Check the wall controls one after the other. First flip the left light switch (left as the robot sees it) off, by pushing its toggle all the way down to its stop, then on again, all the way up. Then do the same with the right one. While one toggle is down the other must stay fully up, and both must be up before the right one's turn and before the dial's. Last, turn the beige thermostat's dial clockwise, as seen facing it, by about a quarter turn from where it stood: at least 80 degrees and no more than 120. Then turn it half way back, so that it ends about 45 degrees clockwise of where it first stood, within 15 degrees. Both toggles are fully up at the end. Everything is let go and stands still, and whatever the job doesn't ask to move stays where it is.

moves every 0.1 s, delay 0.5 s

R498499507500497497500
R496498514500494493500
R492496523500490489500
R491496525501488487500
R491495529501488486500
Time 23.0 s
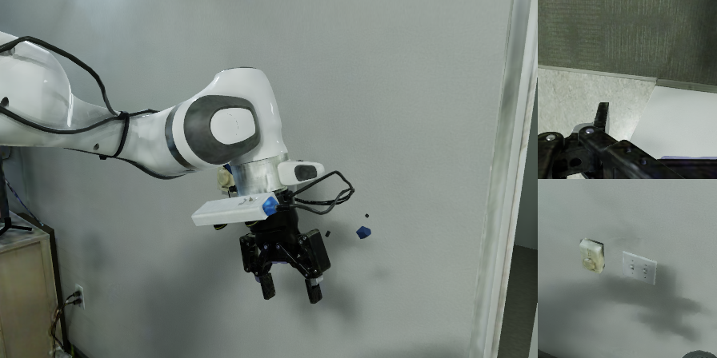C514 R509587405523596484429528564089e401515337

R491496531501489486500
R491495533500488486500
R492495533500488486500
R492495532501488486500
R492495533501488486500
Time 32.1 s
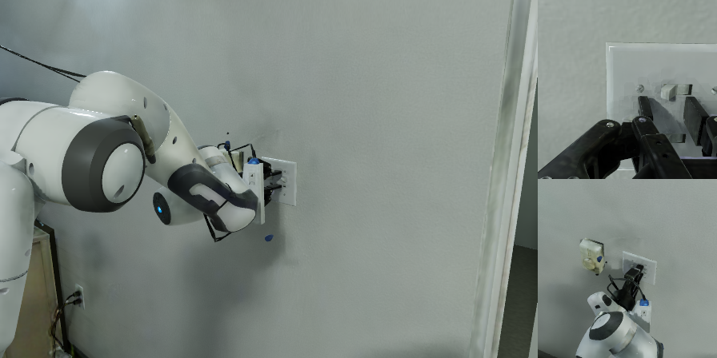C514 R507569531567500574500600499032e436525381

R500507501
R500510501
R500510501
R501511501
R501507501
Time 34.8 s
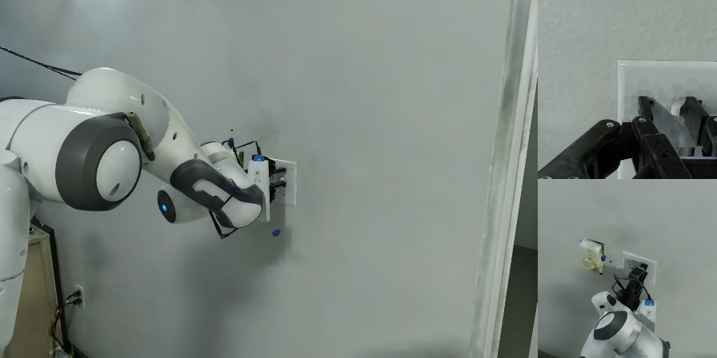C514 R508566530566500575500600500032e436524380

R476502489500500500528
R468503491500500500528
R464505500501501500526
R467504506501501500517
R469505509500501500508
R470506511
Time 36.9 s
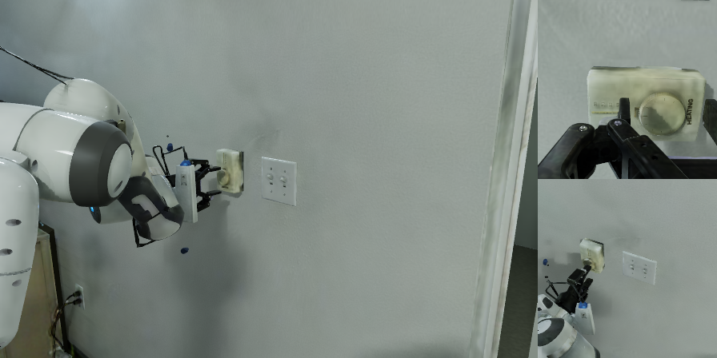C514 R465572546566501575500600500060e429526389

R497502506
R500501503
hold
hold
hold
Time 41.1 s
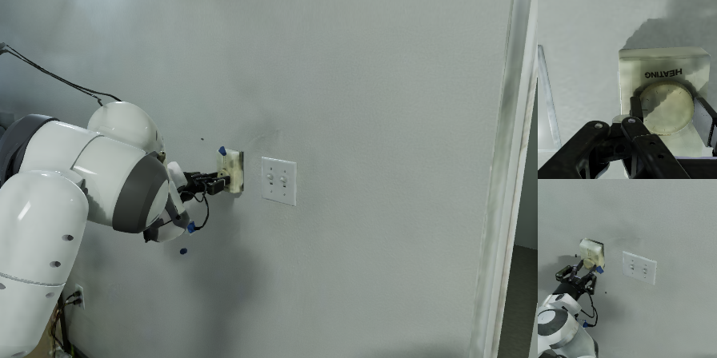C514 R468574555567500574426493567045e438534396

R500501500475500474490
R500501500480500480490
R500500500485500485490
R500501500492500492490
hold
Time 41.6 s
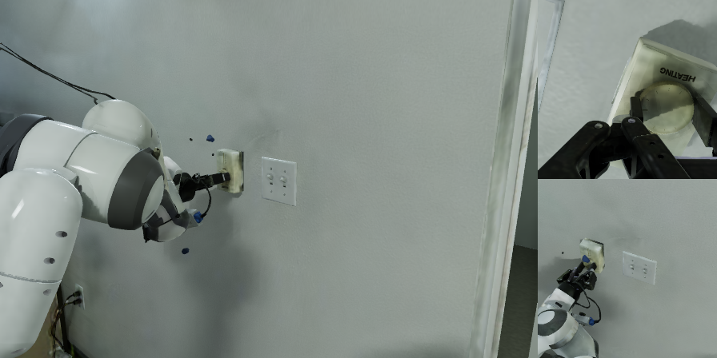C514 R468574555567499575433545560045e437534396

hold
hold
R500501500500500501526
R499501500500500501526
R499500499500500500540
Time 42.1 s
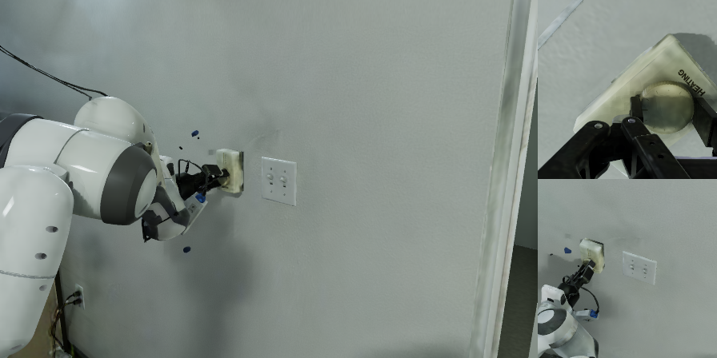C514 R468573555567500575448571547045e435533396

R499499498500500500539
R491498490500500500529
R485499483500500500520
R487498484500500500511
R492498487
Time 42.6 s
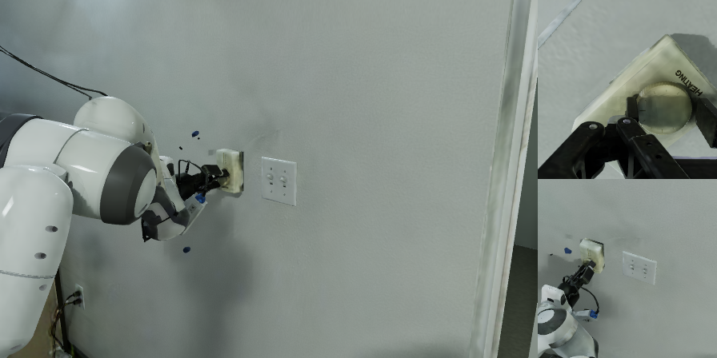C514 R467574555566501575447571547059e434532396

R494500490
R492500489
R492498489
R494498492
R495499493
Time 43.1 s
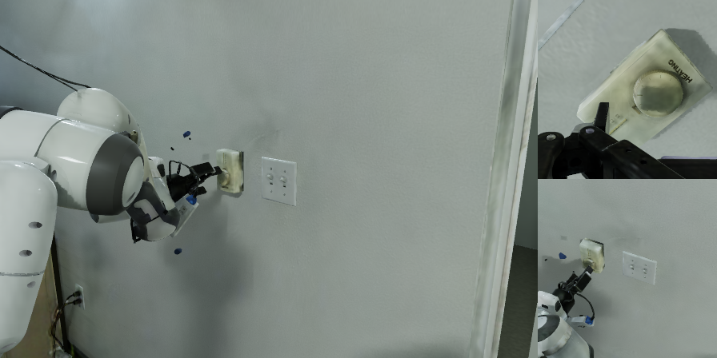C514 R463574550566501575447571546089e431529392

R495499493
R495499492
R496499493
R498498495
R500499497
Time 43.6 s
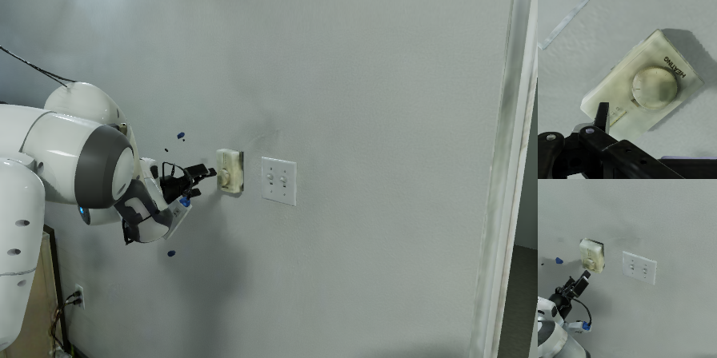C514 R459574546566501575447571546089e428527389

hold
hold
R499498499
R499498499
hold
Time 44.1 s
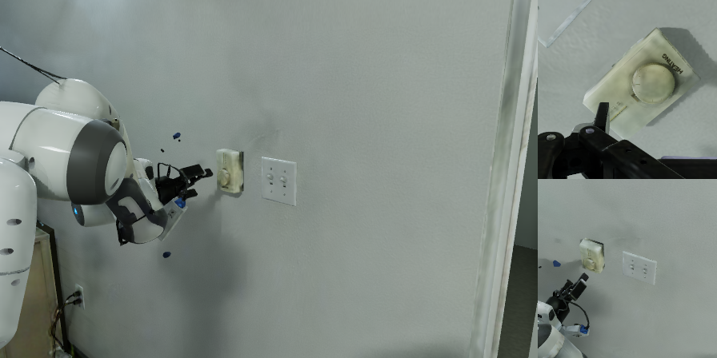C514 R458574544566501575447571546089e427525388

hold
hold
hold
hold
hold
hold
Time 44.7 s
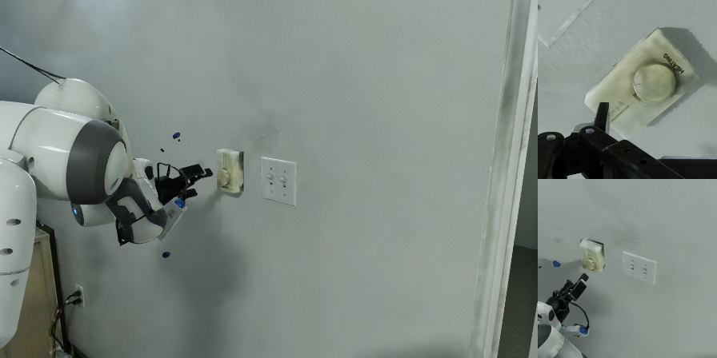C514 R458574544566501575447571546089e427525388

hold
hold
hold
hold
hold
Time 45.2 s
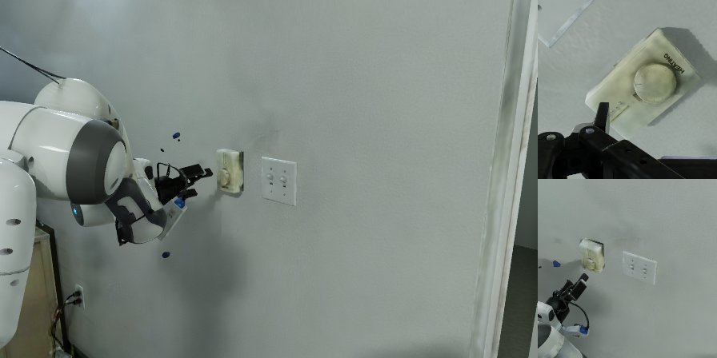C514 R457573543566501575447571546089e427525388

hold
hold
hold
hold
hold
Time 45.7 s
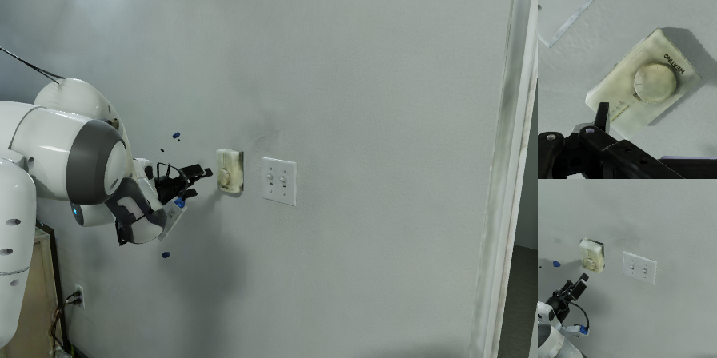C514 R457573543566501575447571546089e427525388

done
